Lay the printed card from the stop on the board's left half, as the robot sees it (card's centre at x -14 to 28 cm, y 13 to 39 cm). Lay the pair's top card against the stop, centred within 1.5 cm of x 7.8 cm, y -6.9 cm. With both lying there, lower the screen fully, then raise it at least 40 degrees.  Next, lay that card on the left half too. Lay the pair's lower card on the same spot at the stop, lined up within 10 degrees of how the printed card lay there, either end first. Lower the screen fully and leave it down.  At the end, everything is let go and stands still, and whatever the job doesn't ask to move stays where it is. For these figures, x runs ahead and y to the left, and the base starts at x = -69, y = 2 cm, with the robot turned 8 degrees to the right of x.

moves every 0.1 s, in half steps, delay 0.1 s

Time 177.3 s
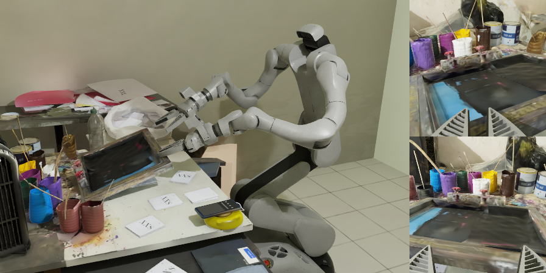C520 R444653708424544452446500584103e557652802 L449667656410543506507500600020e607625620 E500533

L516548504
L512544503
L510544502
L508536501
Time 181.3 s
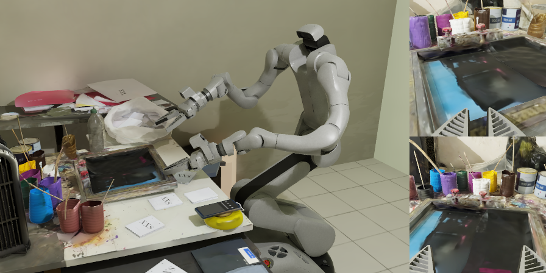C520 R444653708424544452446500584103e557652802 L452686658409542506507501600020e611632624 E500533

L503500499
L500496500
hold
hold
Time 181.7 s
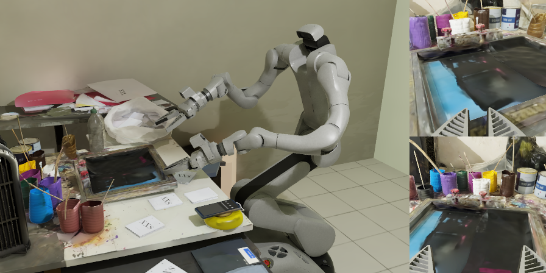C520 R444653708424544452446500584103e557652802 L453686658409542506507501600020e611632624 E500533

hold
L514468497501500498540
L529438496501500498540
L537428499500500500540
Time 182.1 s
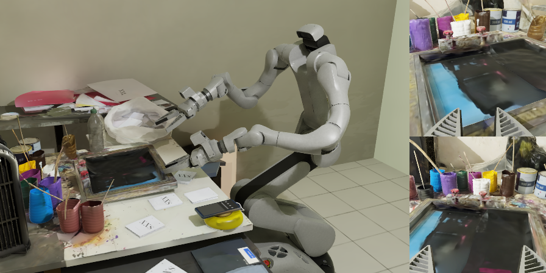C520 R444653708424544452446500584103e557652802 L454681657410542506506501600047e612630623 E500533

L540434501500502500540
L525464501500502500540
L510496502498500499525e508502501
L503506503501500498510
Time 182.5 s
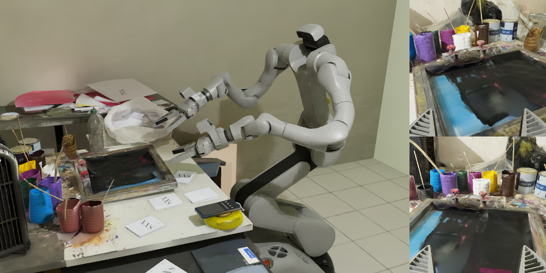C520 R444653708424544452446500584103e557652802 L460670657409542506507501600104e618626619 E500533

hold
hold
hold
hold
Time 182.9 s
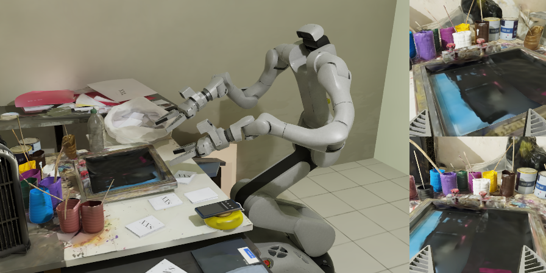C520 R444653708424544452446500584103e557652802 L460671657410542506507501600109e618627619 E500533

hold
hold
hold
hold
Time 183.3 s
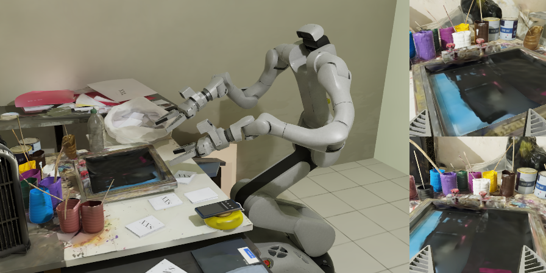C520 R444653708424544452446500584103e557652802 L460671657410542506507500600109e618627619 E500533

hold
hold
hold
hold
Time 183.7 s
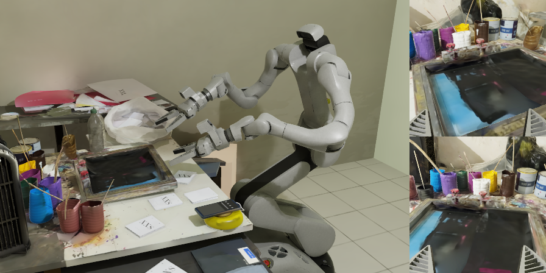C520 R444653708424544452446500584103e557652802 L460671657410542506507500600109e618627619 E500533

hold
hold
hold
hold
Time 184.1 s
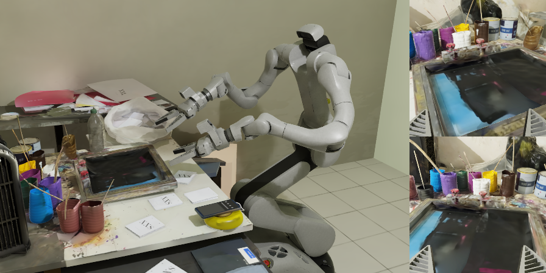C520 R444653708424544452446500584103e557652802 L460671657410542506507500600109e618627619 E500533

done
